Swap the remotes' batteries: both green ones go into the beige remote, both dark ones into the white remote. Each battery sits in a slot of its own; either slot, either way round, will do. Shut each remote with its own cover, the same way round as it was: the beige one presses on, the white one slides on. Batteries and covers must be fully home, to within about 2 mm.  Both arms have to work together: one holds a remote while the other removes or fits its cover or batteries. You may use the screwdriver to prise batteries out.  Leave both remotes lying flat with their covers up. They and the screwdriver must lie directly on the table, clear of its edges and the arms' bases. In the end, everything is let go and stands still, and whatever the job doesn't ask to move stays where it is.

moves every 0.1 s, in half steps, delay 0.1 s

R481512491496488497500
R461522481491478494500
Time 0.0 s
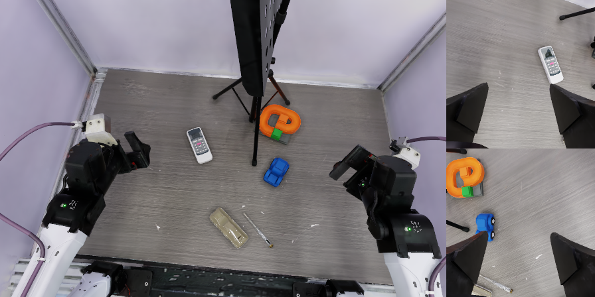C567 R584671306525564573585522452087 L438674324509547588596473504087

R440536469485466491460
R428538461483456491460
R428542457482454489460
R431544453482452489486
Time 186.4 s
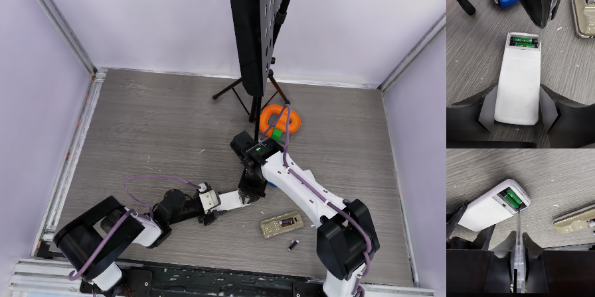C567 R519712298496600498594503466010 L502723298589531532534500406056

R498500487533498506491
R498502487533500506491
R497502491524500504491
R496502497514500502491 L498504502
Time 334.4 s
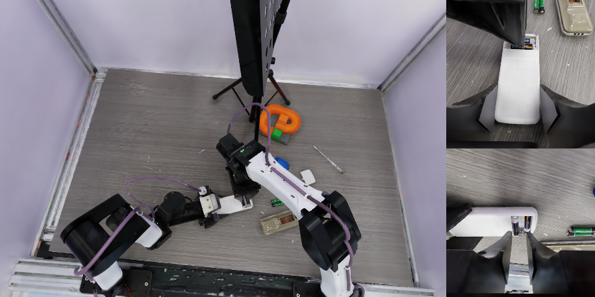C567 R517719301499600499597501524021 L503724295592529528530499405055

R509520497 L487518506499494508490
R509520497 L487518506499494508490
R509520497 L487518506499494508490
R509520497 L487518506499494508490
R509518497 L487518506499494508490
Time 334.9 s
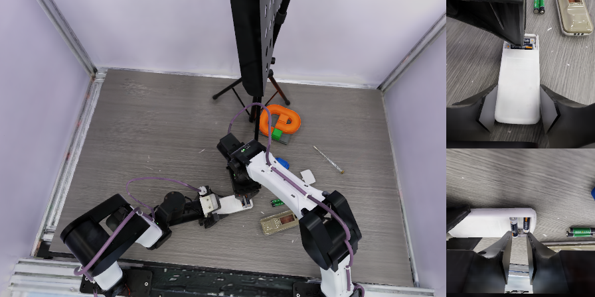C567 R518719301499600499597501524021 L503724295592529528530499405055

R506512499 L487518506499494508490
R504508501 L487518506499494508490
R500506500 L487518506499494508490
R500506500 L487518506499494508490
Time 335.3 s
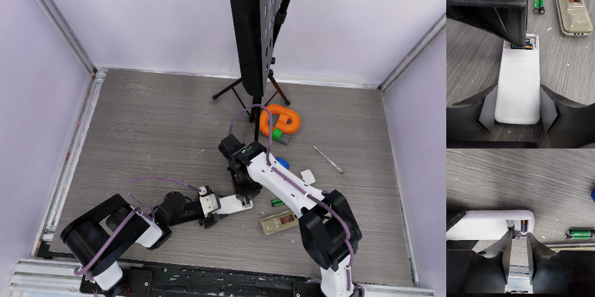C567 R519720301500600499597500524021 L503724295592529528530499405055

R500504498 L487518506499494508490
R500504498 L487518506499494508490
R500504498 L487518506499494508490
R500504498 L487518506499494508490
R500504498 L487518506499494508490
R500504498 L487518506499494508490
R500504498 L487518506499494508490
R500504498 L487518506499494508490
R500496500 L487518506499494508490
R500488500500500500500 L487518506499494508490
R502482500 L487518506499494508490
R500476502 L487518506499494508490
R500478502 L487518506499494508490
R500478502 L487518506499494508490
R498480502497502516494 L487518506499494508490
R496482501495502530494 L487518506499494508490
R492486499490502543494 L487518506499494508490
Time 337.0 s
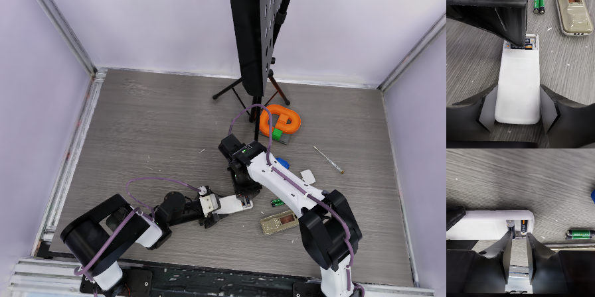C567 R519721301498600498597502524019 L503724295592529528530499405055

R490488498489500551500 L487518506499494508490
R480488498490498555500 L487518506499494508490
R467480500493496562500 L487518506499494508490
R461470501499494551500 L487518506499494508490
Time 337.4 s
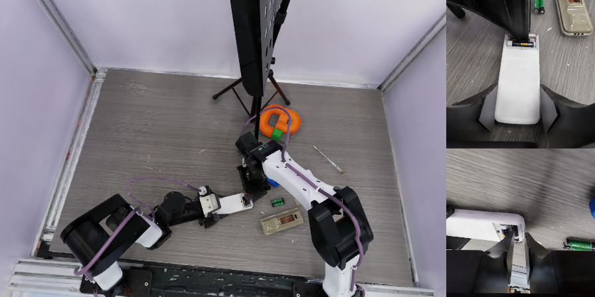C567 R522723301483598491596519519016 L503724295592529528530499405055

R461470501501494539500 L487518506499494508490
R465472502501496527500 L487518506499494508490
R467474504502498523500 L487518506499494508490
R467474504502498521500 L487518506499494508490
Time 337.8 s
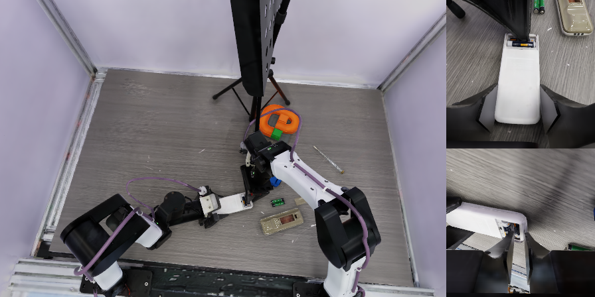C567 R522723301472596490593529520015 L503724295592529528530499405055

R467474502503498519500 L487518506499494508490
R469474505503500519500 L487518506499494508490
R471474505503500519500 L487518506499494508490
R471474505503500517500 L487518506499494508490
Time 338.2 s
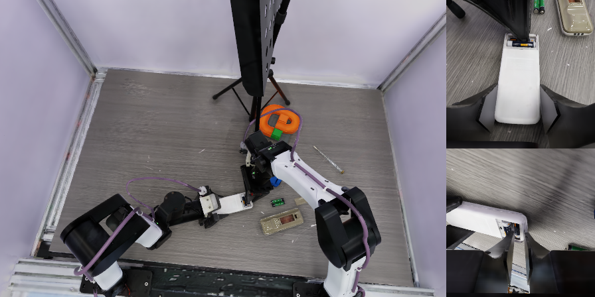C567 R522723301471595489593530521015 L503724295592529528530499405055

R471476505503500517500 L487518506499494508490
R473476505503500515500 L487518506499494508490
R475480504501500514500 L487518504499494508490
R477484502500500512500 L489518504499496508490
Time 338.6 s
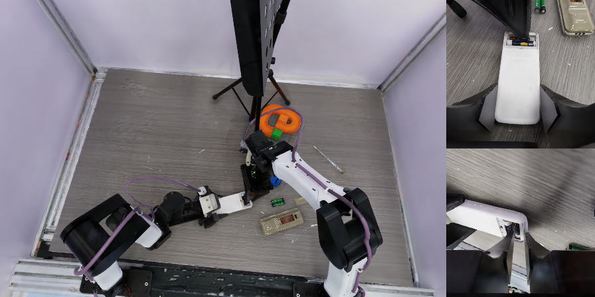C567 R521722301469595491592532521016 L503724295591529529531499405055

R480486498498500510500 L491518503497496508490
R482488497499500508500 L491518505498496510490
R482488497499500508500 L491518503498498510490
R482488497499500508500 L491518505498496510490
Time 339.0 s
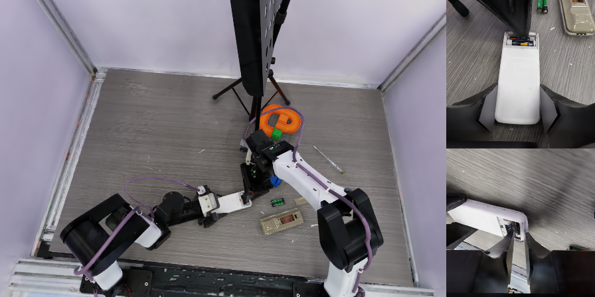C567 R521722302468594491592533521016 L502724296591529530532499405055

R483488495499500508500 L491520503499498508490
R485488495497500508500 L491518503499498508490
R485488493497500506500 L491518503499498508490
R485488493497500506500 L494518501499498508490
R485488493497500506500 L494518501499498508490
R485488493497500506500 L494518501499498508490
R485488493497500506500 L493518503499498508490
R485488493497500506500 L494518501499498508490
R494492497499500504500 L494518501499498508490
R504496501500500500500 L494518501499498508490
R504496501 L494518501499498508490
R504496501 L494518501499498508490
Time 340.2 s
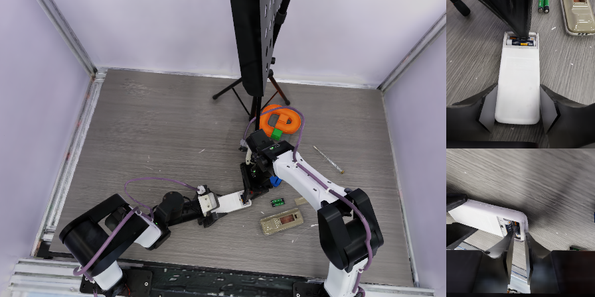C567 R520722302467594492592534521016 L502724296591529531532499405055

R504490501 L494518501499498508490
R504482501 L494518501499498508490
R516482501501500492500 L494518501499498508490
R537496498498502477500 L493518503497498508490
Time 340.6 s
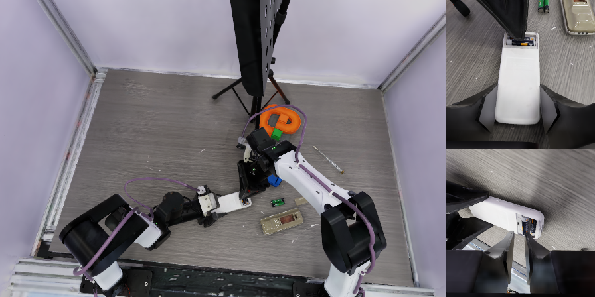C567 R515717303456590493587544523016 L502724296591529530532499405055

R547506498497504471500 L494518501497498508490
R554508495496504467500 L494518501497498508490
R556514492494504466500 L492520501497498508490
R559520490494504466500 L494518501497498508490
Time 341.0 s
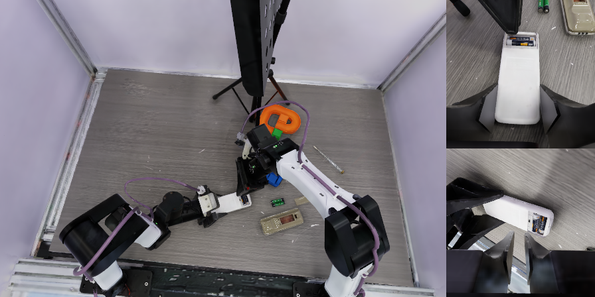C567 R514712304453588494585547524016 L502724296591529530532499405055

R559526490492504464500 L494518501499498508490
R559532490492504464500 L494518501497498508490
R558532492492504464500 L493518503497498508490
R558534492494504464500 L494518501497498508490
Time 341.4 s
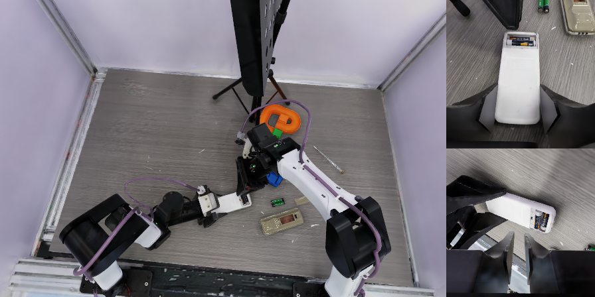C567 R514711303452588494585548524016 L502724296591529530532499405055

R556534494494502464500 L494518501497498508490
R554536495496502467500 L492518501497498508490
R545532498497502471500 L494518501499498508490
R538532501500502476500 L494518501499498508490
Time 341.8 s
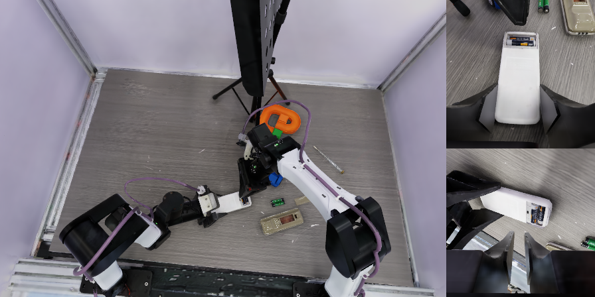C567 R516711302457590492587544522016 L502724296591529530532499405055

R530528505502500480500 L493518503497498508490
R523520508502500486500 L494518501497498508490
R515512507504500491500 L494518501497498508490
R507506505 L492518501497498508490
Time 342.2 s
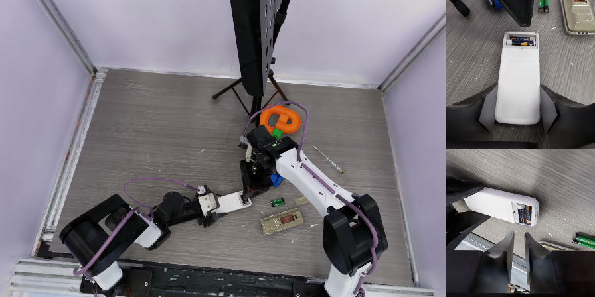C567 R519715302465593491591536521016 L502724296591529530532499405055

R503500505 L494518501497498508490
L494518501499498508490
R498498502 L494518501497498508490
R498496500 L494518501497498508490
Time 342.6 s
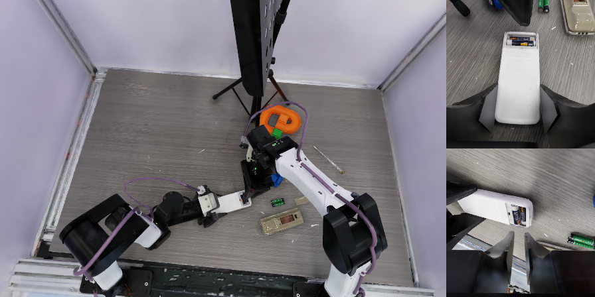C567 R520715302467594492592534522016 L502724296591529530532499405055

R498496500 L493518503497498508490
R498496500 L494518501497498508490
R498498500 L494518501497498508490
R496496499 L492520501497498508490
R496498499 L494518501497498508490
R496498499 L493518503499498508490
R495496493498514500500 L494518501497498508490
R494494487497528495500 L494518501497498508490
R497492483494542491485 L494518501497498508490
R499488482494552489485 L494518501497498508490
R500484488496558487491 L494518501497498508490
R499488486497560485500 L494518501497498508490
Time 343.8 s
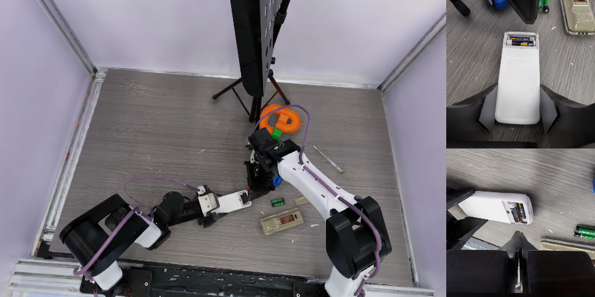C567 R521715300469595494595532505000 L502724296591529530532499405055

R499488486495560485500 L494518501497498508490
R498492487495560485500 L494518501497498508490
R498492487495560483500 L494518501497498508490
R500494486495562483500 L494518501497498508490
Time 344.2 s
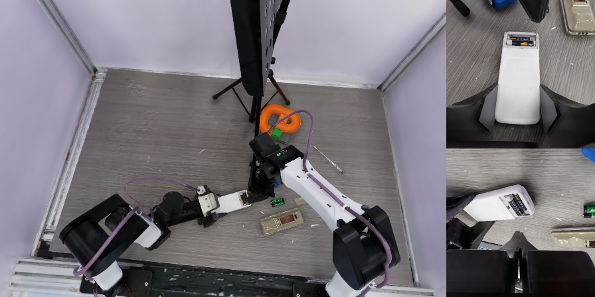C567 R521713298473596498594526479000 L502724296591529530532499405055

R498496487495562483500 L493518503499498508490
R498498489493562482500 L493518503499498508490
R498502498493562482500 L494518501497498508490
R500506502493562481500 L494518501497498508490
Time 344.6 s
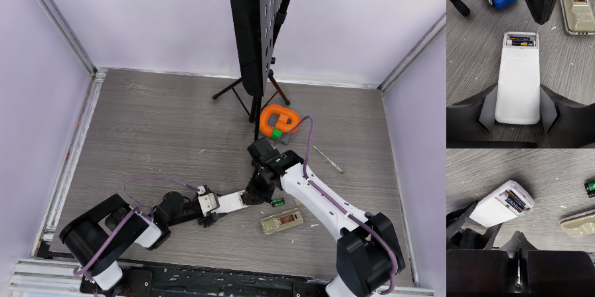C567 R520713297478598502587520455000 L502724296591529530532499405055

R501508504493562481500 L494518501497498508490
R503510507491562480500 L493518503497498508490
R505514507491562480500 L493518503497498508490
R505516509490562478500 L494518501497498508490
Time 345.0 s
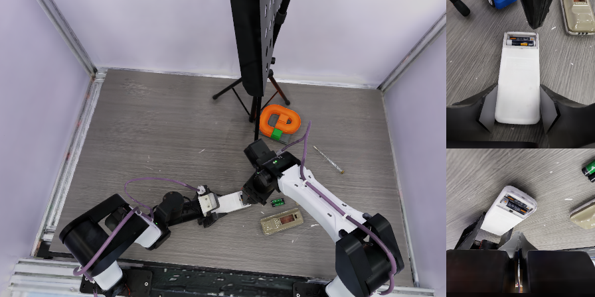C567 R519713298484599504573514433000 L502724296591529530532499405055

R503518509490562478500 L492520501497498508490
R503522509490562478500 L492520501497498508490
R505524507490562478500 L494518501497498508490
R507524505490562478500 L494518501497498508490
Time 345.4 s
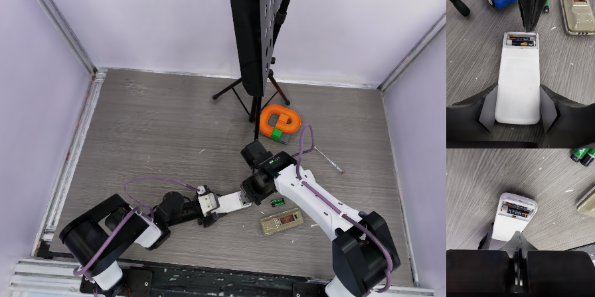C567 R518714299490600503553508416000 L502724296591529530532499405055

R508520503491546480500 L494518501499498508490
R506514503495532483500 L493518503497498508490
R506510499496518487500 L494518501497498508490
R506510499496510487500 L494518501497498508490
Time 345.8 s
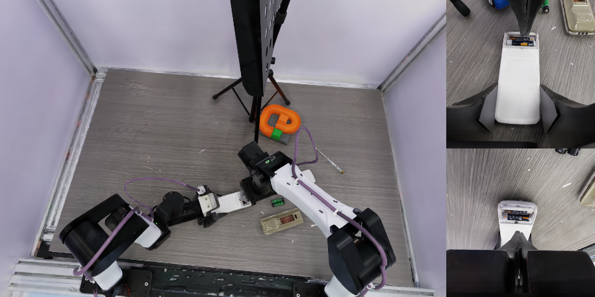C567 R518716300495600501536503407000 L502724296591529530532499405055

R509510497496506489500 L492518501497498508490
R509510497498504489500 L494518501497498508490
R507508497498504489500 L494518501497498508490
R505506497499502492500 L494518501497498508490
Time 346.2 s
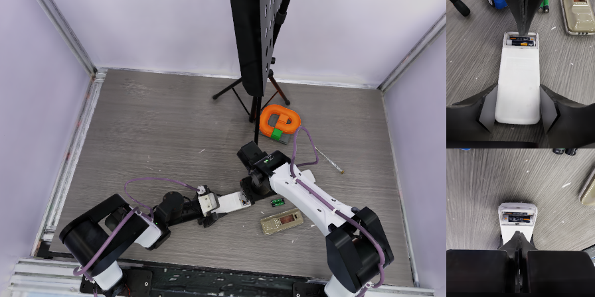C567 R519717300498600501533501406000 L502724296591529530532499405055

R502502498 L493518503497498508490
L494518501497498508490
L494518501497498508490
L492520501497498508490
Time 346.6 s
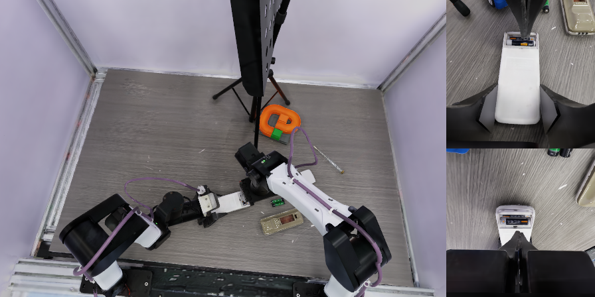C567 R519717299501600500532500405000 L502724296591529530532499405055

L493518503499498508490
L494518501497498508490
L494518501497498508490
L494518501497498508490
L494518501497498508490
R503504505 L494518501497498508490
R505508507 L493518503497498508490
R505508507 L494518501497498508490
R503510507 L494518501497498508490
R505514509 L492520501497498508490
R504518511 L493518503499498508490
R506520513 L494518501497498508490
R504516511 L494518501497498508490
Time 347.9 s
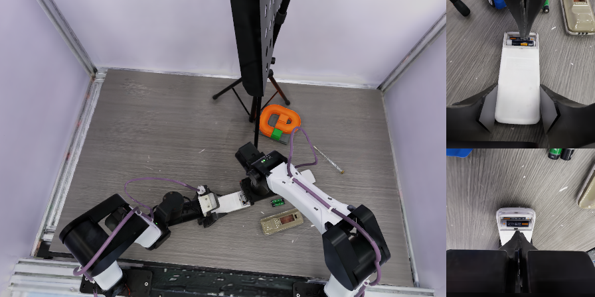C567 R519718300501600500532500405000 L502724296591529530532499405055

R505512509 L494518501497498508490
R503510505 L494518501497498508490
R503510505 L494518501497498508490
R504508503 L494518501497498508490
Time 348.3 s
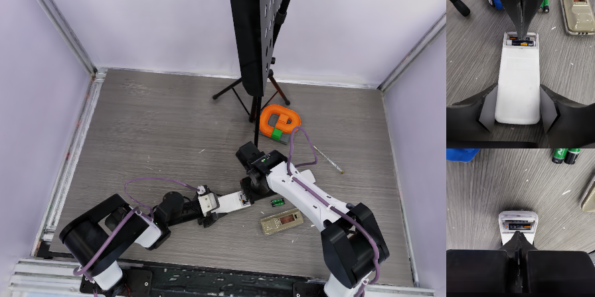C567 R520719301501600500532500405000 L502724296591529530532499405055

R504508503 L494518501497498508490
R504508501 L494518501497498508490
R502508498 L494518501497498508490
R503508496 L494518501499498508490
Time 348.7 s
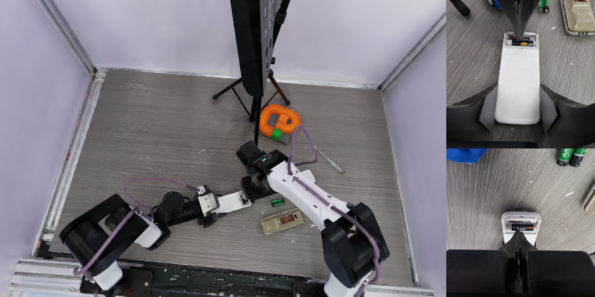C567 R520719302500600501532501405000 L502724296591529530532499405055

R503508494 L493518503497498508490
R503504494 L494518501497498508490
R501502496 L494518501497498508490
L492518501497498508490
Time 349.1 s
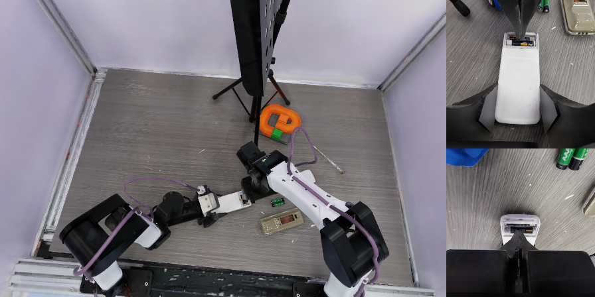C567 R520720301501600501533501406000 L502724296591529530532499405055

L494518501497498508490
L494518501497498508490
L494518501497498508490
L493518503497498508490
R497500495 L494518501499498508490
R491502492 L494518501497498508490
R491502492 L492518501497498508490
R493502493 L494518501497498508490
R495504495 L494518501499498508490
R494506497 L494518501497498508490
R494508497 L494518501497498508490
R494508499 L494518501497498508490
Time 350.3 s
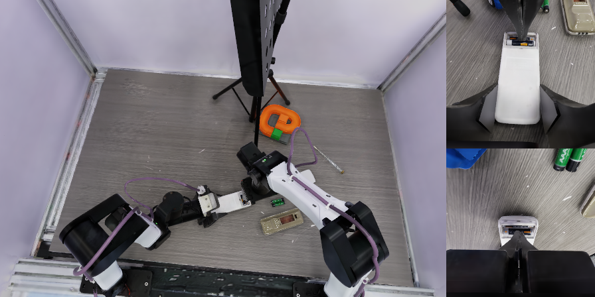C567 R520721301501600500533500406000 L502724296591529530532499405055

R494510499 L494518501497498508490
R494512499 L494518501497498508490
R494514499 L493518503499498508490
R494516499 L494518501497498508490
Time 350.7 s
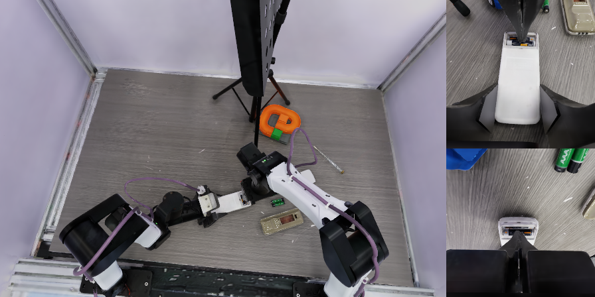C567 R520721301501600500533500406000 L502724296591529530532499405055

R494518499 L494518501497498508490
R494518499 L494518501497498508490
R494516499 L493518503499498508490
R494510499 L494518501497498508490
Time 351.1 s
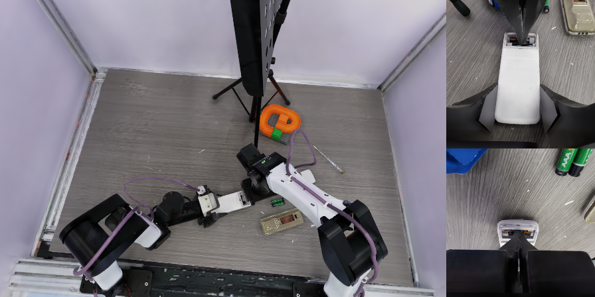C567 R520723301501600500533500406000 L502724296591529530532499405055

R494510499 L494518501497498508490
R494508499 L494518501497498508490
R494508499 L494518501499498508490
R494506497 L494518501497498508490
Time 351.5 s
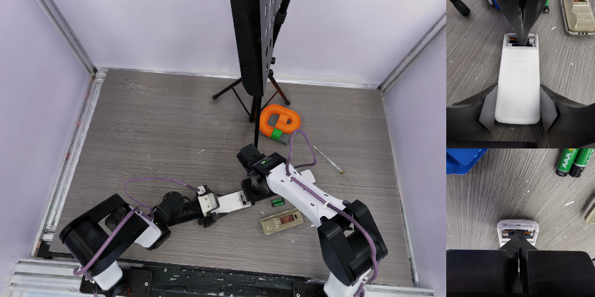C567 R520723301501600500533500406000 L502724296591529530532499405055

R494506497 L494518501497498508490
R494506497 L494518501497498508490
R496506497 L494518501497498508490
R496506497 L494518501497498508490
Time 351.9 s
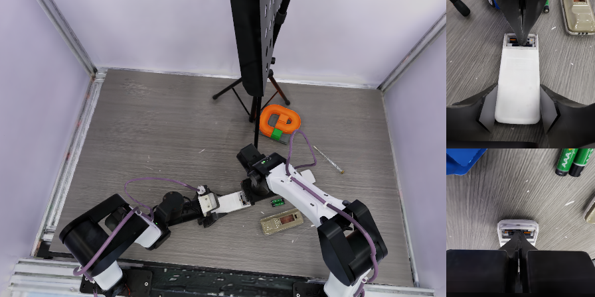C567 R520723301501600500532500405000 L502724296591529530532499405055

R496506497 L493518503497498508490
R496506497 L494518501497498508490
R496506497 L494518501497498508490
R496506497 L492520501497498508490
R496506497 L494518501499498508490
R496506497 L494518501497498508490
R496506497 L494518501497498508490
R500498500 L494518501497498508490
R505488505500502500500 L493518503499498508490
R504474503 L494518501497498508490
R504462503 L494518501497498508490
R517444509 L494518501497498508490
R530426515 L494518501497498508490
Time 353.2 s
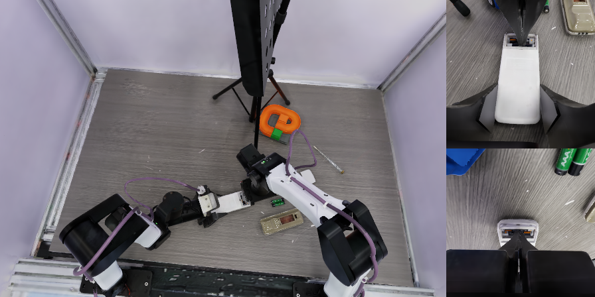C567 R520723301501600500531500405000 L502724296591529530532499405055

R554418526502500502540 L494518501499498508490
R573412535504498503540 L493518503499498508490
R582416533506496503540 L494518501497498508490
R585414533508492503529 L494518501497498508490
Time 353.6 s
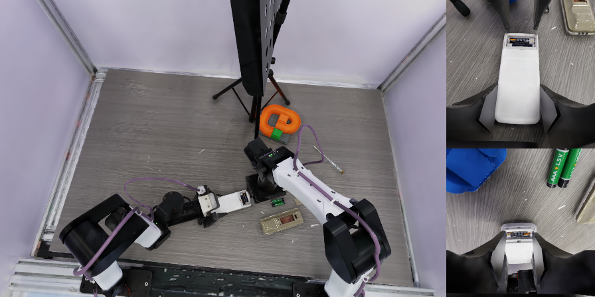C567 R527720303502600497528496404039 L502724296591529530532499405055

R584416531509488506525 L494518501497498508490
R583420533509488506516 L494518501497498508490
R589426534509488504500 L494518501497498508490
R591428535509488504500 L494518501499498508490
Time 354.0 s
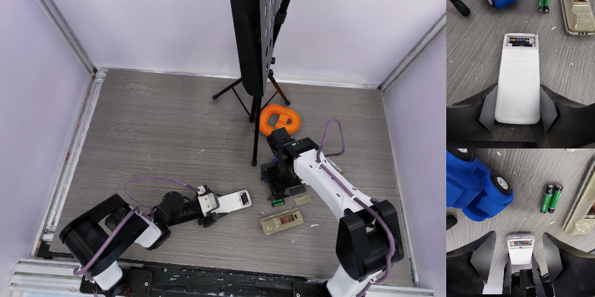C567 R539716308502600496528496404066 L502724296591529530532499405055

R587430534509486504500 L494518501497498508490
R591436535509486504500 L494518501497498508490
R592442533508486503500 L494518501497498508490
R588450530506486501500 L494518501497498508490
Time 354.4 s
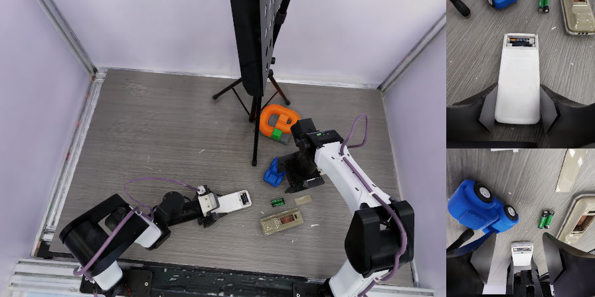C567 R552713313501600498529497404066 L502724296591529530532499405055

R590462528504486501500 L494518501499498508490
R590474528504486501500 L493518503499498508490
R589482526502488500500 L493518503497498508490
R581486525504488501500 L494518501497498508490
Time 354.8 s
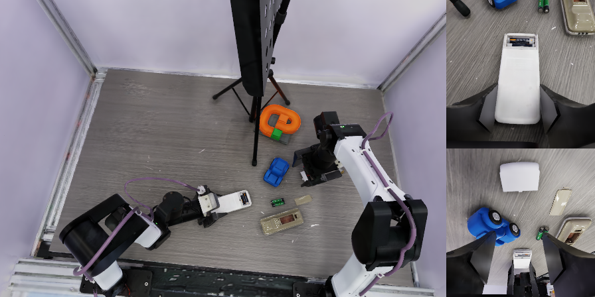C567 R565713318500600498531498405066 L502724296591529530532499405055

R567486524506488501500 L494518501497498508490
R553484520506488501500 L492520501497498508490
R545482522508490499500 L494518501497498508490
R536476525510492500500 L494518501497498508490
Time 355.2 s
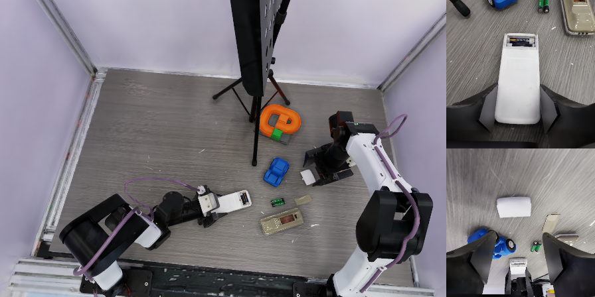C567 R574716319500600495533496406066 L502724296591529530532499405055

R528478525510492500500 L494518501499498508490
R524480523510494500500 L494518501497498508490
R522482522510494500500 L493518503497498508490
R523484520510496500500 L494518501497498508490
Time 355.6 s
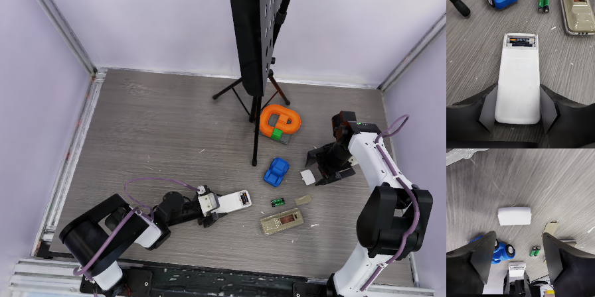C567 R576718320500600495534496406066 L502724296591529530532499405055

R525484519510496500500 L494518501499498508490
R525488517510496500500 L492520501497498508490
R522484514508496499500 L494518501497498508490
R519482509506496499500 L494518501497498508490
